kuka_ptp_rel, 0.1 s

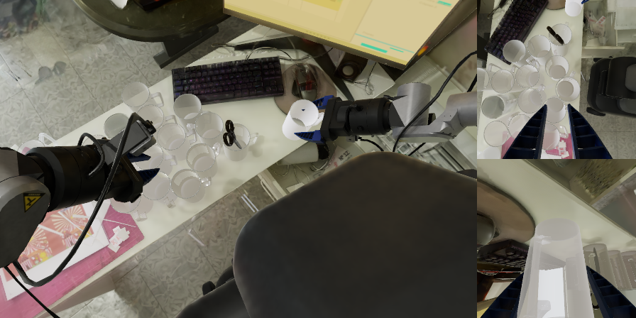R joints -16 -91 62 -111 133 9 -78, 325 -285 96, 52 47 -71, -67 74 0, 76. L joints -61 78 -37 -120 -76 -75 -66, 340 124 313, 8 -47 -88, -99 -17 0, 28. Camera 132 32 889, 22 -12 -97, -49 -87 0

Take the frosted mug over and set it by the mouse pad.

R: PTP_REL {A1 -0.52, A2 0.73, A3 0.89, A4 1.05, A5 0.60, A6 0.45, A7 0.16}
R: GRIP(60.1)
L: GRIP(28.0)
